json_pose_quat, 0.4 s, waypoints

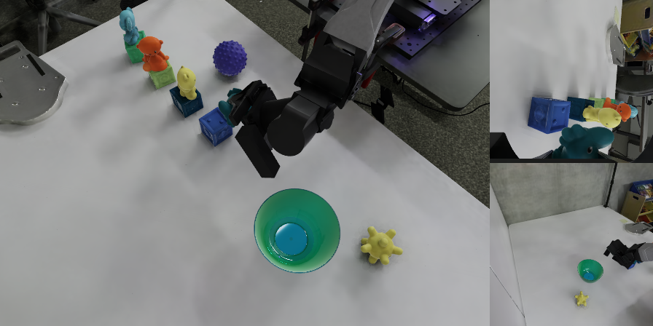R 518 -31 121, 41 -72 -56, 10 -58 81, 46. Camera 756 258 627, -29 -34 -89, -75 66 -1
{"arm": {"position": [0.518, -0.031, 0.121], "rotation": [0.438, 0.873, 0.141, 0.165], "gripper": 0.046}}

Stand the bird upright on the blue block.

{"arm": {"position": [0.534, -0.041, 0.135], "rotation": [0.452, 0.847, -0.012, 0.280], "gripper": 0.041}}
